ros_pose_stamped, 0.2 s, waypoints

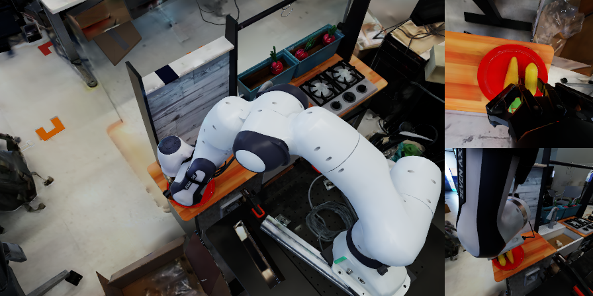R 534 284 135, 1 0 -100, -18 98 0, 39. Camera -36 487 1414, 43 -29 -85, -56 -83 0
pose: {position: {x: 0.5341, y: 0.2842, z: 0.1347}, orientation: {x: -0.088, y: 0.996, z: -0.001, w: 0.005}}
gripper: {position: 0.0388}

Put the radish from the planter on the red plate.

pose: {position: {x: 0.5324, y: 0.2785, z: 0.1655}, orientation: {x: -0.089, y: 0.996, z: 0.001, w: 0.002}}
gripper: {position: 0.0704}
